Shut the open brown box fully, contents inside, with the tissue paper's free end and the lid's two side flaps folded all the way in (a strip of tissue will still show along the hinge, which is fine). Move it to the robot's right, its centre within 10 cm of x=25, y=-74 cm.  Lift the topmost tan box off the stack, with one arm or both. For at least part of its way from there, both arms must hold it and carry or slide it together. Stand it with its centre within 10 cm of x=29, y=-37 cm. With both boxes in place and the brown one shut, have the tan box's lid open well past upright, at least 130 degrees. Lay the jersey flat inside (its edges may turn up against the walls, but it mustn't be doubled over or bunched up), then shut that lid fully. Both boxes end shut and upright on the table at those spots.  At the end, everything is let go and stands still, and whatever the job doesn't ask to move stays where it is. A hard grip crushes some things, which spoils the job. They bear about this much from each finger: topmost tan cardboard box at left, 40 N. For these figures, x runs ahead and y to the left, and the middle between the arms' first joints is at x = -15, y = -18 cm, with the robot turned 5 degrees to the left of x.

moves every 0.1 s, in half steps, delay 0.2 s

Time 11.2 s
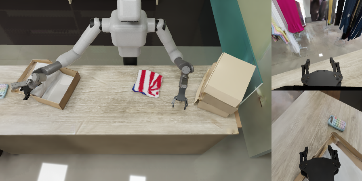C563 R286869430429568481459482589072e383838504 L573840390479527406403502523073e578858522

R506484542
R508486540
R508488540
R505472523
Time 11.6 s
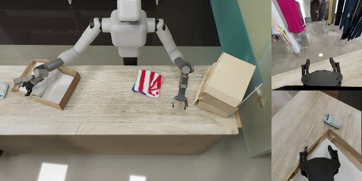C563 R288866439428567481459481589072e383842511 L573840390479527406403502523073e578858522

R500456506e486488504
R494434486e476472488
R488422479
R495450482
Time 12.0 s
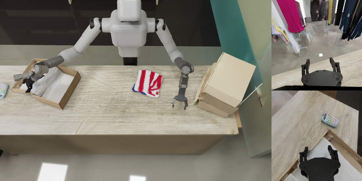C563 R288859442429568482459481589072e383842513 L573840390479527406403502523073e578858522

R499478489
R501496496
R501498496
hold
